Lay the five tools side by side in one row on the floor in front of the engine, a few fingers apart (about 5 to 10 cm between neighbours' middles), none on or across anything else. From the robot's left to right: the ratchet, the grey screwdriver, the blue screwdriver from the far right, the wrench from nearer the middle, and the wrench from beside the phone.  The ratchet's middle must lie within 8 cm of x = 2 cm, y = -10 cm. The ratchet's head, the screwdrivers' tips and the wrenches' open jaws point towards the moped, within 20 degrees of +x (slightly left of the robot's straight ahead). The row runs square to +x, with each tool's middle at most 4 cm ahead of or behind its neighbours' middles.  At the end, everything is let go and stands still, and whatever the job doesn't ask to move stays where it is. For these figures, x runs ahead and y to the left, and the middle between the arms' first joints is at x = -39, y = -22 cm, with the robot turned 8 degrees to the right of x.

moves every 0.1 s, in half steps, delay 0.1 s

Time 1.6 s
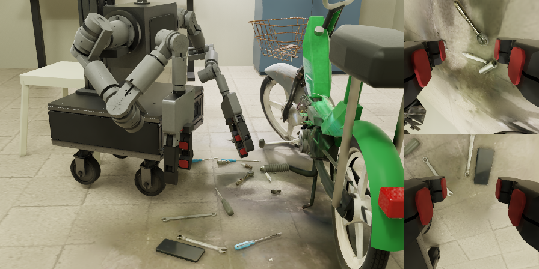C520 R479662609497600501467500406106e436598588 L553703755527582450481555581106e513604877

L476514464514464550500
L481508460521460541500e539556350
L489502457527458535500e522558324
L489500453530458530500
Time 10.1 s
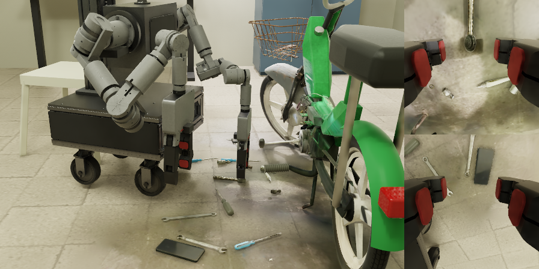C520 R479662609497600501467500406106e436598588 L549712736500600494524506597106e521609807

L506450600479496506500
L508460610477496506500
L505462607475498507500
L505464609475498507500
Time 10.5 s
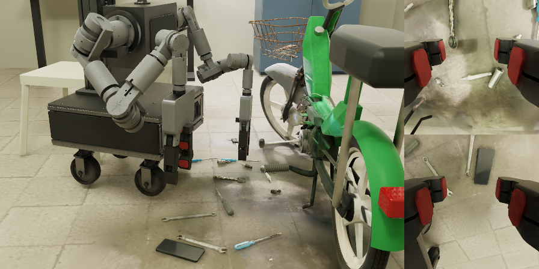C520 R479662609497600501467500406106e436598588 L550703757496597477522524595106e519615837

L506464606475498507500
L504468594477498506500
L502470582479498506500
L501478561482498504500
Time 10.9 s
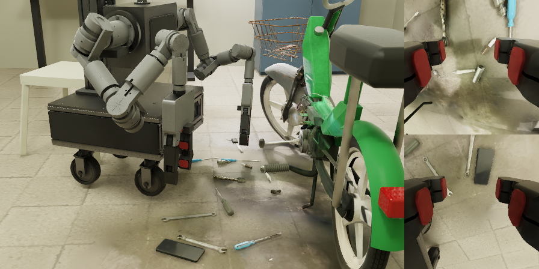C520 R479662609497600501467500406106e436598588 L552695776492591460520541589106e512614862

L500484547489498504500
L498492524494500502500
L498498507
hold
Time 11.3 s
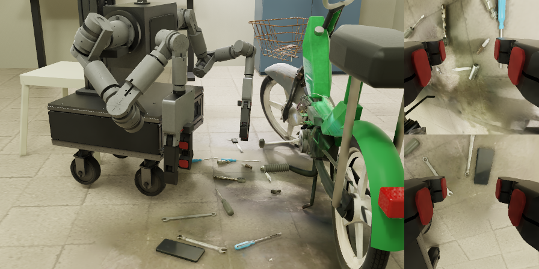C520 R479662609497600501467500406106e436598588 L552693782491589455519546587106e508611870

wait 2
R502502506e503500501
R508510523503502501500e511498507
R517518547504504505500e522498513
R523526570505506509500e535494521
R526536590506508511500e542494527
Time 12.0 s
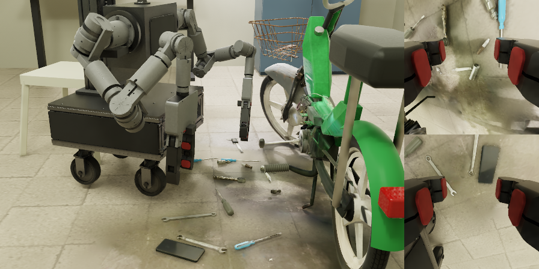C520 R482666617494600504464501407106e440597591 L552693782491589455519546587106e508611870

R524544606504512511500e546492534
R521550618503514514500e554490542
R518556621501518515500e558488549
R514562620497522514500e558484555
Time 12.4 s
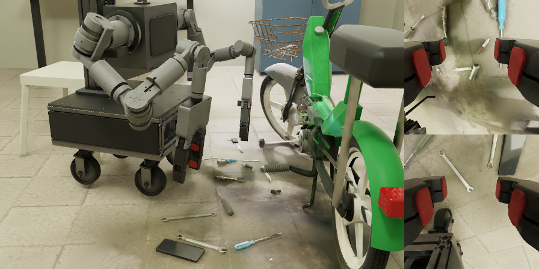C520 R486677641485599507453499411106e451595600 L552693782491589455519546587106e508611870

R510568616492524513500e558482562
R508574605489526510500e559480568
R511578590484530508500e554478572
R516580573480534503500e551474577
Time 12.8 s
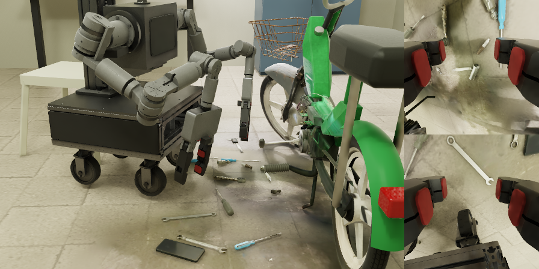C520 R488693662478597503437487423106e462591613 L552693782491589455519546587106e508611870

R527578556478534497500e545474577
R537576538478534491500e537474580
R551570522476534485500e532474578
R565562509477534483500e526474578
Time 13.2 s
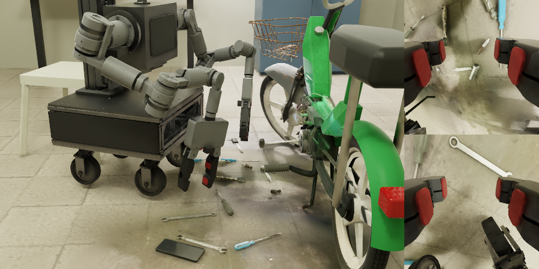C520 R496709670482598491419480445106e470586629 L552693782491589455519546587106e508611870

R577550500481532477500e519476572
R585538493484528474500e514480561
R586528492487524475500e509482561
R582516492489520476500e505486556
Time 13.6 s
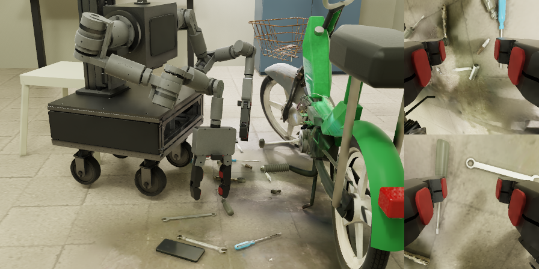C520 R513717669496598481406490466106e474582642 L552693782491589455519546587106e508611870

R570508494493516479500e503488544
R554502496495510485500e501492533
R532500499497506491500e499496522
R513500500e499498509
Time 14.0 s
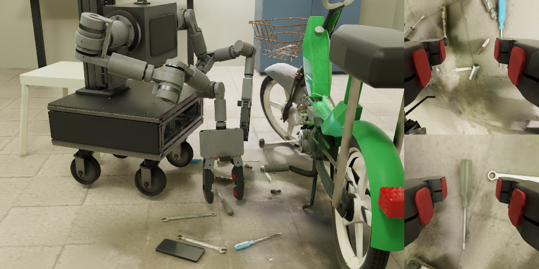C520 R524718667506597477403499474106e475580649 L552693782491589455519546587106e508611870

hold
hold
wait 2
R507508495504500501460
R513516489507502502460
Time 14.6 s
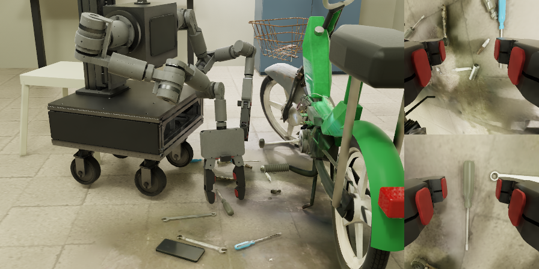C520 R525719668506597478403500475047e474581649 L552693782491589455519546587106e508611870

R517528481510504503507
R517538481510502503489e481544494
R509536490505502502507e477546508
R499534496501500502505
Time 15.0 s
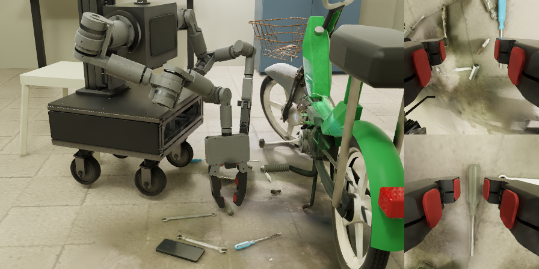C520 R529725663504598483403500477063e472585648 L552693782491589455519546587106e508611870

R497520503
R498512505502500499510
R499504503
R501500497
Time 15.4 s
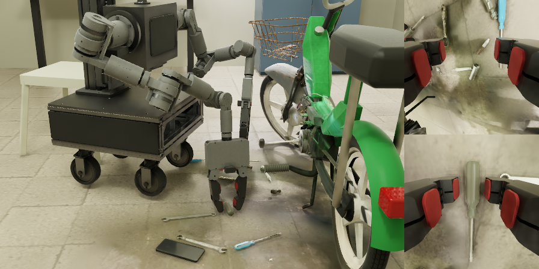C520 R528728665504599484403500476046e470589650 L552693782491589455519546587106e508611870

R501500497500500500509e495508504
Re496508506
hold
R500500500498500501510
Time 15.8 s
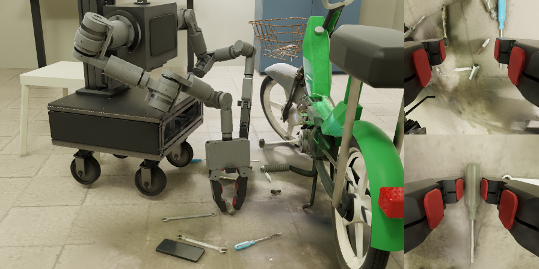C520 R528728664504599484403500477063e470589650 L552693782491589455519546587106e508611870

hold
Re501500496
R497500499500500500511e501500491
Re500502494
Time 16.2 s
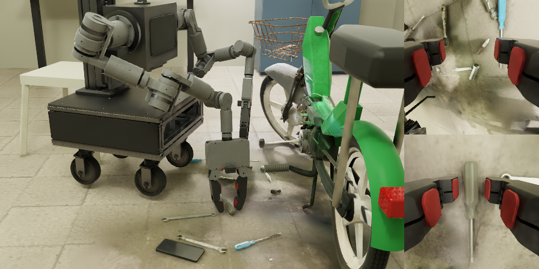C520 R528728665504599484403500476061e470589651 L552693782491589455519546587106e508611870

hold
R500500500500500500509
hold
hold
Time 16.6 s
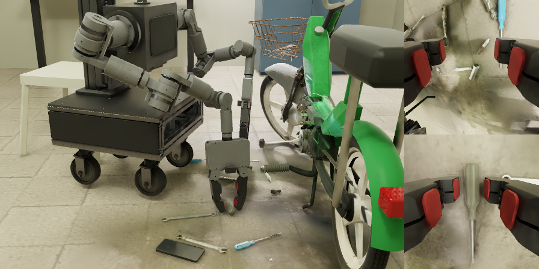C520 R529728664504598483403500477048e470589651 L552693782491589455519546587106e508611870

R500500500500500500512
hold
hold
R500500500500500500507
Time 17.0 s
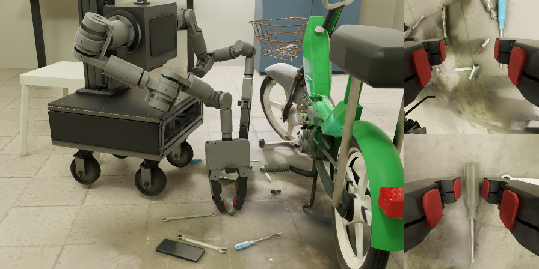C520 R528728664504598483403500476063e470589651 L552693782491589455519546587106e508611870

hold
R500500500500500500506
hold
hold
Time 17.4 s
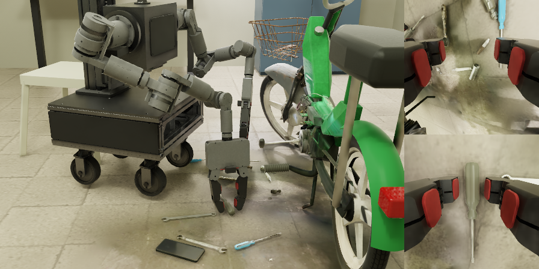C520 R528728664504598483403500476047e470589651 L552693782491589455519546587106e508611870

R500500500500500500510
hold
hold
R500500500500500500512
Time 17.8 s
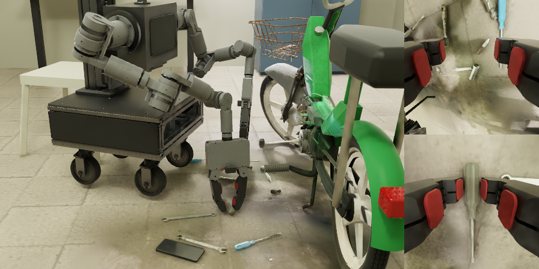C520 R528728664504598483403500476063e470589651 L552693782491589455519546587106e508611870

hold
hold
R500500500500500500512
hold
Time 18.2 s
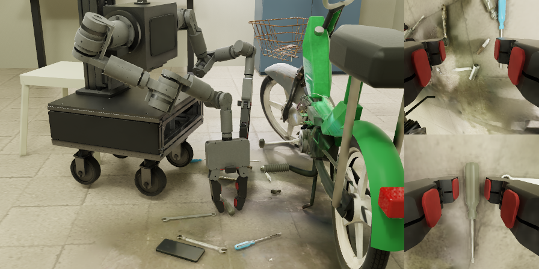C520 R528728664504598483403500476059e470589651 L552693782491589455519546587106e508611870

hold
R500500500500500500511
hold
hold
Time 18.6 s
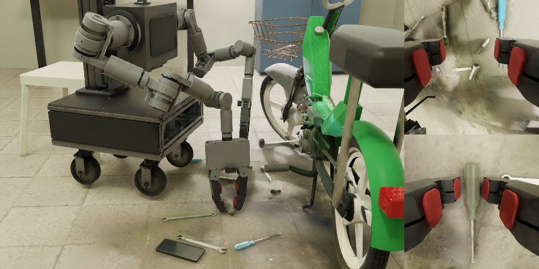C520 R528728664504598483403500476052e470589651 L552693782491589455519546587106e508611870

R500500500500500500509
hold
R500500500500500500505
hold
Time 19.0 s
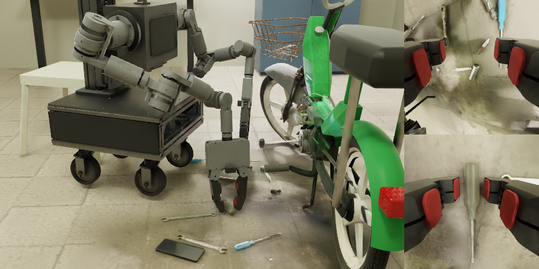C520 R528728664504598483403500476062e470589651 L552693782491589455519546587106e508611870

hold
R500500500500500500508
hold
hold
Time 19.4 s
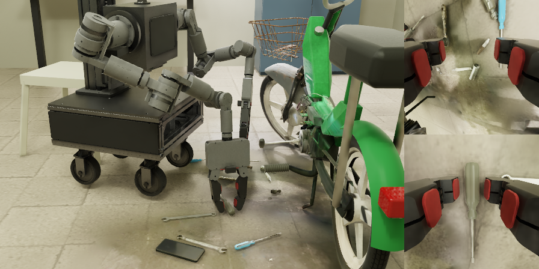C520 R528728664504598483403500476046e470589651 L552693782491589455519546587106e508611870

R500500500500500500510
hold
R496504499500500500460
R493508498500500500460
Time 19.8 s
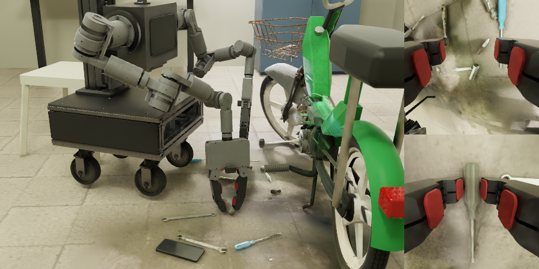C520 R528728665504599483403500476036e470590651 L552693782491589455519546587106e508611870

R495508498500500500473
R499504498
hold
hold
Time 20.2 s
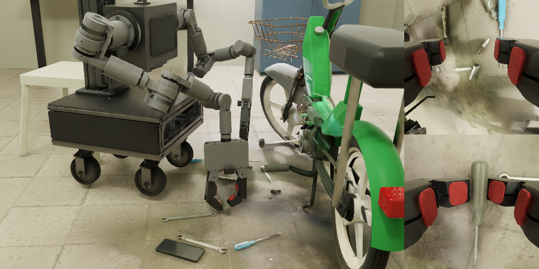C520 R527729664504598483403500477003e470590650 L552693782491589455519546587106e508611870

R500498500
R500496500
R500484500
R500472500e503498473
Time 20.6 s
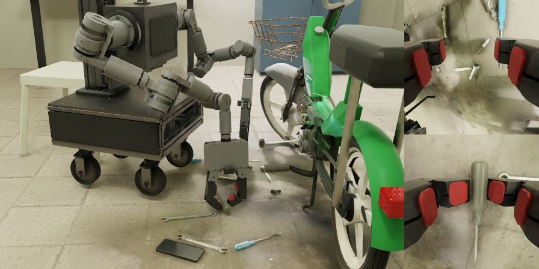C520 R527728665504599483403500476003e470589648 L552693782491589455519546587106e508611870

R501458497e504494464
R501450497
R501468497
R504490494
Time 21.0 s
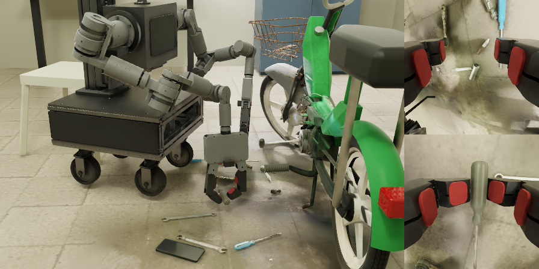C520 R527720665504599484403500476003e471588644 L552693782491589455519546587106e508611870

R502498499
hold
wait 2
Re512474498
Re525446504
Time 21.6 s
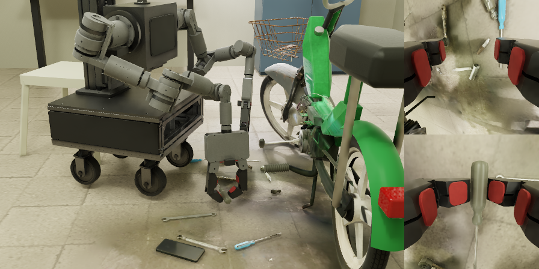C520 R527720664504598483403499476003e473585643 L552693782491589455519546587106e508611870

Re527436511
R501500496e517456511
R505498496
R512496493
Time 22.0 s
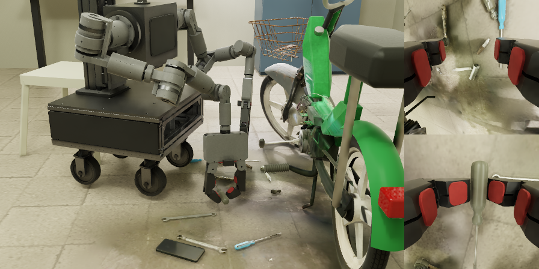C520 R525721664503599483403498476003e475579645 L552693782491589455519546587106e508611870

R509496495
R505498496
hold
hold
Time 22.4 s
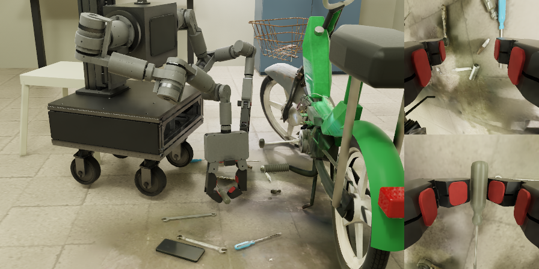C520 R527720664504598483403499476003e476578645 L552693782491589455519546587106e508611870

hold
hold
hold
hold
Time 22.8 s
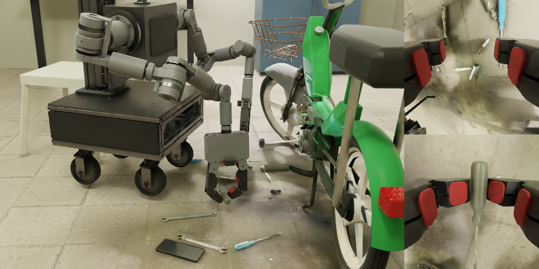C520 R527720664504598483403500476003e476577644 L552693782491589455519546587106e508611870

R495496515504516499498
R489494529508530497498
R483490548514548497498
R481486564516560496498e493518479
R478482569517568500498e490524484
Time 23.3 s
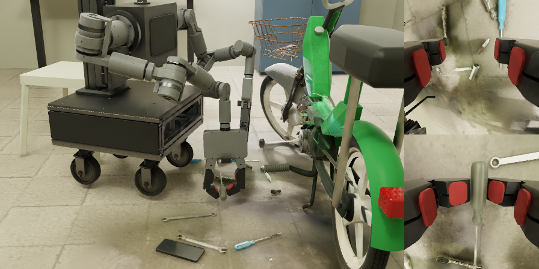C520 R525718674502600491401503510003e476577643 L552693782491589455519546587106e508611870

R473484573518574502498
R474486575518576504498
R476488575517574505498
R476492575516574509498e485534501
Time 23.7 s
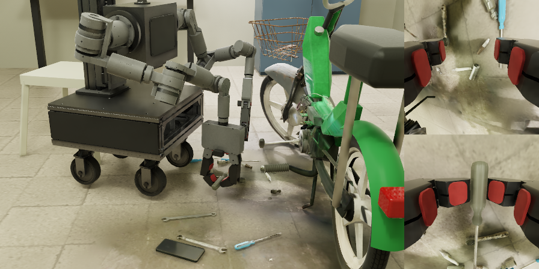C520 R520715688498600503421497561003e474581641 L552693782491589455519546587106e508611870

R474496575515574512498e482544504
R473502573514574514498
R472504576514572516498
R475506577513572519498
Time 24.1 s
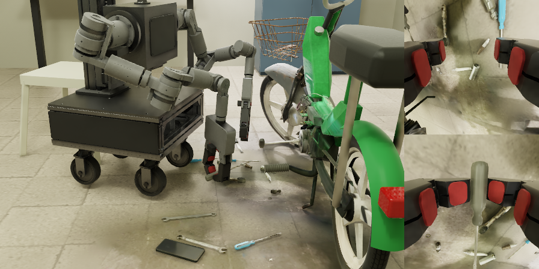C520 R514715704494599516465483592003e472587643 L552693782491589455519546587106e508611870

R473510578514572521498
R476526570512564521498e479536529
R479540561509556520498e477536542
R485550535504532511498
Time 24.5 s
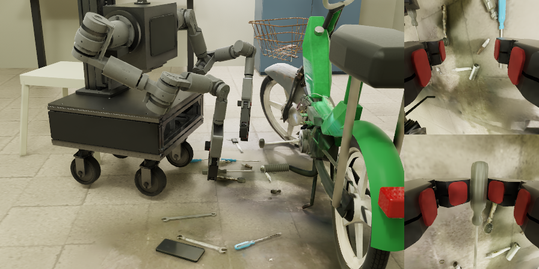C520 R509720718491596528515474595003e468592648 L552693782491589455519546587106e508611870

R494554513501508504498
R499540503
R498520505
R498508505
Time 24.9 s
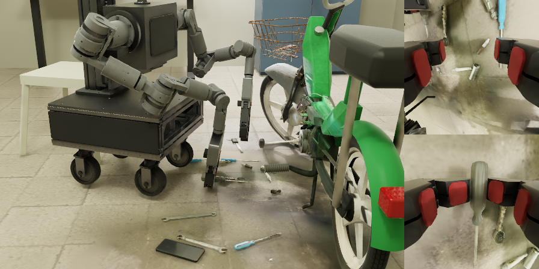C520 R509728720491595529519473594003e466595655 L552693782491589455519546587106e508611870

hold
hold
hold
hold
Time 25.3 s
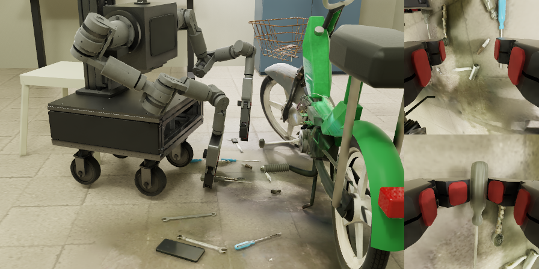C520 R508729720490595529519473594003e466595655 L552693782491589455519546587106e508611870

R500486500500500500540
R500474500500500500540
R502466493500500500540
R500462489500500500540
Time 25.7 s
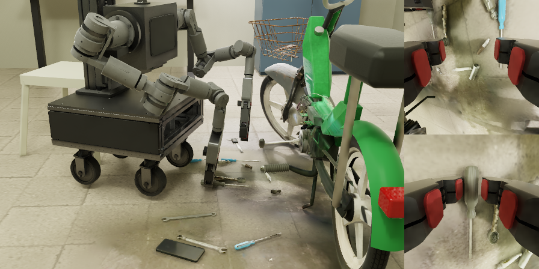C520 R508724721490595530519472594053e467593651 L552693782491589455519546587106e508611870

R500464489500500500540
R501470491500500500529
R500484494500500500515
R499496496
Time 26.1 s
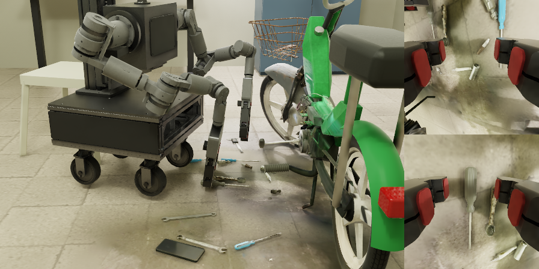C520 R508718720490595530519472594106e469591645 L552693782491589455519546587106e508611870

hold
hold
hold
R494498477496510501500
R487498453491520505500
